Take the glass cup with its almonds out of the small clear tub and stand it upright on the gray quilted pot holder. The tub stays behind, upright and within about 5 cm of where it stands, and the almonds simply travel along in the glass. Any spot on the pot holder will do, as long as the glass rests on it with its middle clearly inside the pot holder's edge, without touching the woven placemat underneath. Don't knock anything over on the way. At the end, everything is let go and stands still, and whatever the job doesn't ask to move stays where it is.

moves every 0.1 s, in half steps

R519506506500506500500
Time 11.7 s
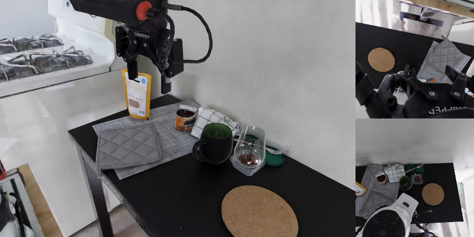C531 R487551359498600505422495562084e391461289

R539512511500514500500
R579524523498528500500
R614532532498538502500
R647542541496548501500
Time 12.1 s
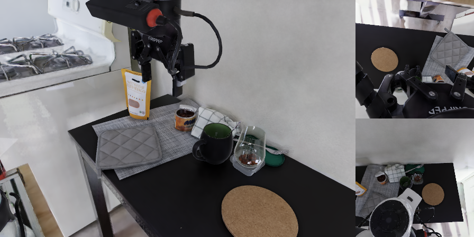C531 R496553361500600505429496571084e397459295

R666550546495552503500
R675556552495556505500
R679560555495556505500
R679562555495558505500
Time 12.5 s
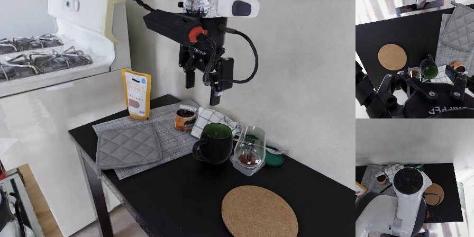C531 R518561367500600503450497587084e417456311

R679562555495558503500
R679562555496558501500
R679564555496558501500
R667562551498554502500
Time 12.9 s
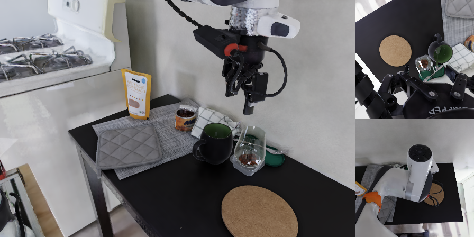C531 R541570374500600501476499597084e438461325

R658562549498550502500
R627552539498542502500
R600542531498534502500
R563522520499522504500
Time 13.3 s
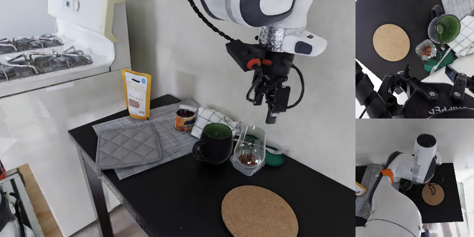C531 R558579379501600500495500600084e453470335

R536506513499514504500
R519494506500508502500
R510490502502506502500
R504490501
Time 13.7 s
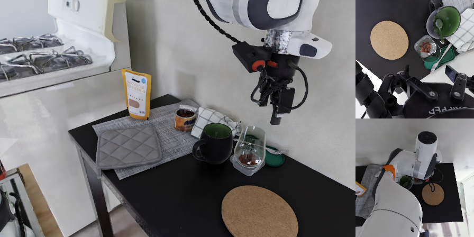C531 R561580381501600500498500600084e456472337

R502492498
R502494498
hold
hold
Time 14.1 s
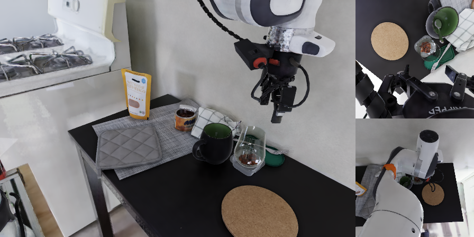C531 R561579380500600500500500600084e456472337

hold
R502504502
hold
hold
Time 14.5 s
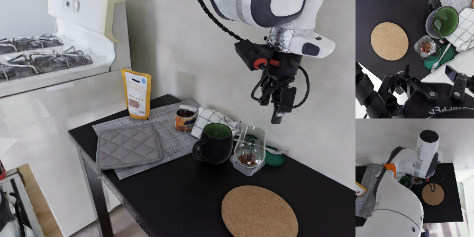C531 R561579380500600500500500600084e457473337

hold
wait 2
R488512512500504500500
R477524522500508500500
R469556533500514500500
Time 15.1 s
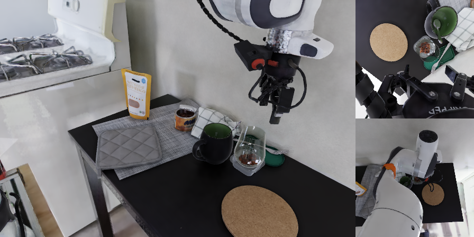C531 R560581382499600500503500600084e457473338

R464584538500518498500
R472594529500518498500
R481592517498516498500
R491572506501514496500
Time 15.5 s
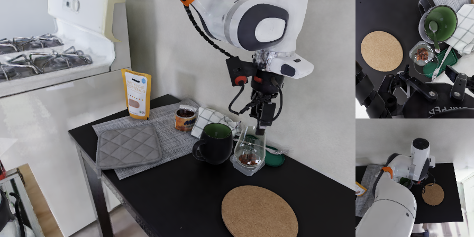C531 R557593386498600499511501599084e459476341

R498556502501510496500
R498542500501508496500
R498536500501508496500
R498524500501506496500
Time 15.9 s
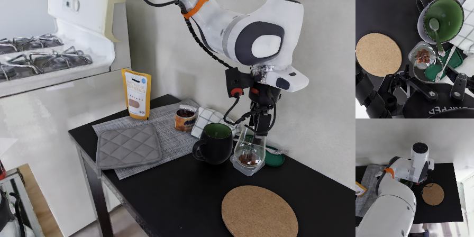C531 R557600386498600499516501599084e461479343

R498516500
R496508499
hold
hold
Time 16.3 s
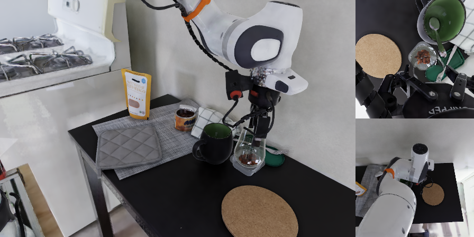C531 R557602386498600499517501599084e461479343

hold
R496500499
R494498499
R494496499
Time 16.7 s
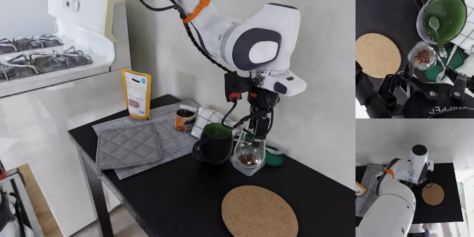C531 R557603386499600499517501599084e461479343

R496494497
R496494497
R498494498
R498496500
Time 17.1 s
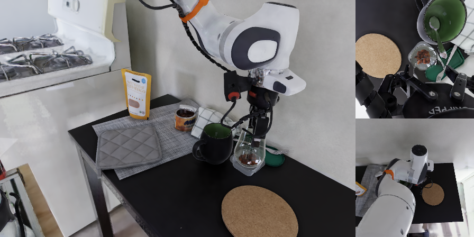C531 R556602386500600500517501599084e461479343

hold
hold
hold
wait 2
R500502500500500500460
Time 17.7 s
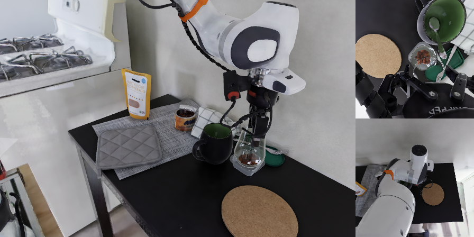C531 R556602386500600500517501599083e460478343

R500502500500500500460
R500500500500500500460
R500500500500500500460
R500500500500500500460
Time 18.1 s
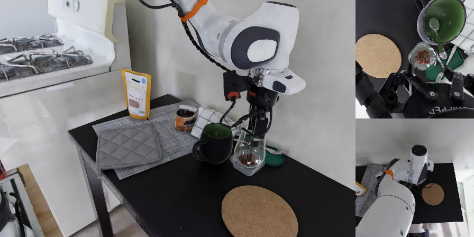C531 R556602386500600500517500599074e460478343

R502500500500500500460
R502500500
R502500500
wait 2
R502482500
R502462500
R500426490
R500394480
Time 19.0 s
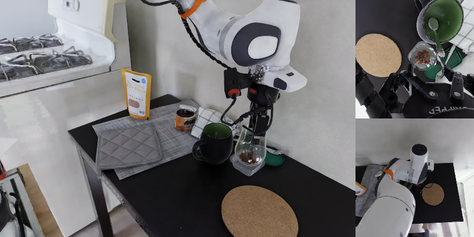C531 R556598386500600500518500598074e459477342

R498388469
R499398463
R497432471
R496464479
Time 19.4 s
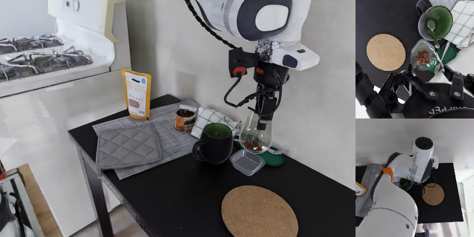C531 R557585383500600502520498598074e455472338

R495486485496494501490
R494496487496494501490
R498494491496494499490
R499492494
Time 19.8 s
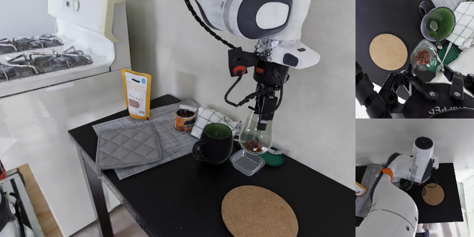C531 R556585381500600499518501598074e454472338

R498492498
R498492500
R498496500
hold
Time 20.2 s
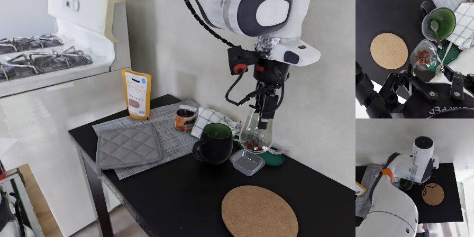C531 R556583381500600499517501599074e454471337

hold
hold
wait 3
R486496487502498500490
R470492474502494500490
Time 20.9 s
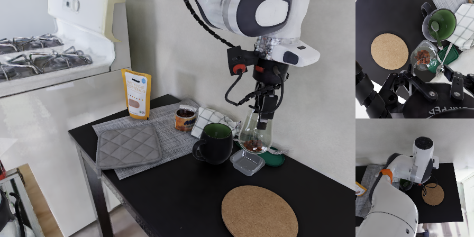C531 R555584380500600499516501599074e453470337

R436484449502488500490
R408478429502484498490
R377472421502480498490
R352468421503476496490
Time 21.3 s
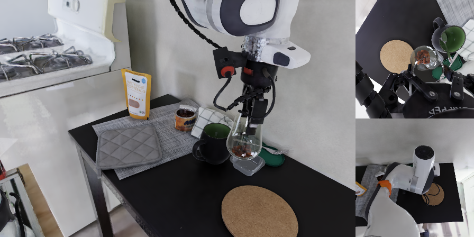C531 R543582371498600498508502600074e445464330

R332470441503474496490
R322474462505474495490
R317482497505474495490
R318486524507474495490
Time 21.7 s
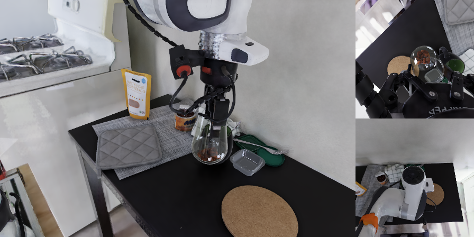C531 R518579366498600497494503600074e427457318

R331494553507474495490
R344498572505476495490
R360502591505478495490
R372506606505480495490
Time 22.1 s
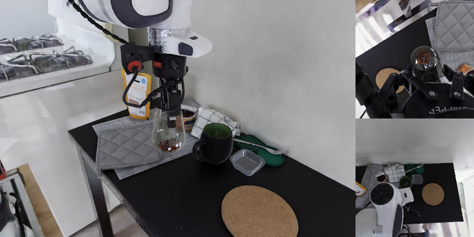C531 R494579376498600498477502597074e415455311

R382510618505482495490
R386512625505484497490
R390516629506484499490
R391520634506484501490
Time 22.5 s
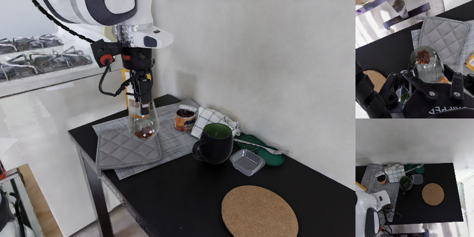C531 R475581393501600498463503593074e412455312

R405548624506484503490
R416574616504486503490
R446596591503488505490
R468608571503492505490
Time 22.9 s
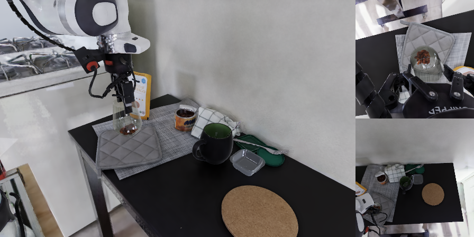C531 R461590405502600499452502588074e415456320

R491592549503496505490
R503572537
R508550530502498502490
R511536529
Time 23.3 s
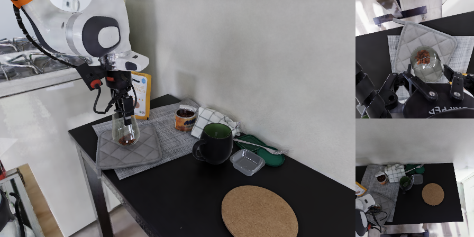C531 R459601408500600499450501587074e421457329

R511522527
R512514525
R512508523
R512504523
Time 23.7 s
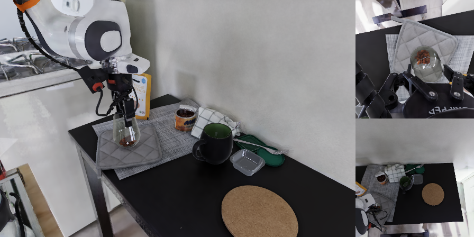C531 R460603409500600499449501586074e423458331

R511504518
R508504512
R505504505
hold
